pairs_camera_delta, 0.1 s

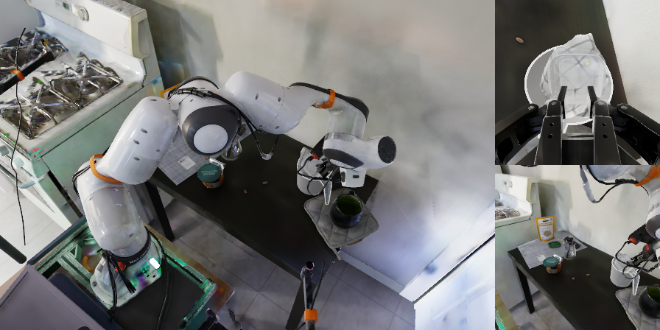R 262 -4 1195, -27 10 96, 70 -67 26, 25. Camera 1080, 0 -63 -78

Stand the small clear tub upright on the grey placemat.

position x=-9 y=+3 z=+26 rotation rx=-0.1 ry=-0.2 rz=+0.0 grip=+1
